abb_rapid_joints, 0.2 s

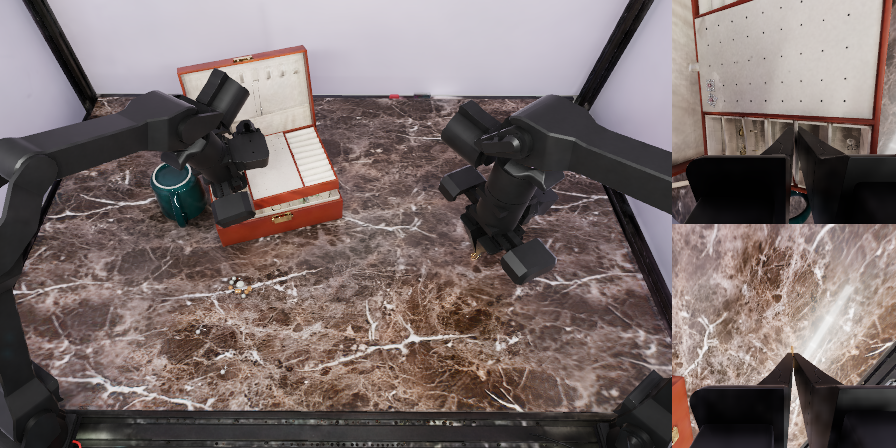R joints 37 100 84 -74 0 99, 253 -213 130, 0 0 -100, -89 -46 0, 0. L joints -30 113 89 -44 -4 43, 404 180 95, 36 -14 -92, -90 -32 -30, 1. Camera -121 0 721, 58 1 -82, 2 -100 0
T_ROB_R: MoveAbsJ [37.0,99.7,83.7,-74.3,0.1,99.5], vmax, fine, tool0;
T_ROB_R: g_MoveTo 0.0;
T_ROB_L: MoveAbsJ [-30.2,112.7,88.8,-43.7,-3.6,43.2], vmax, fine, tool0;
T_ROB_L: g_MoveTo 0.7;

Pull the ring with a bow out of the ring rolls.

T_ROB_L: MoveAbsJ [-30.1,113.1,87.7,-42.4,-3.4,43.5], vmax, fine, tool0;
T_ROB_L: g_MoveTo 0.0;
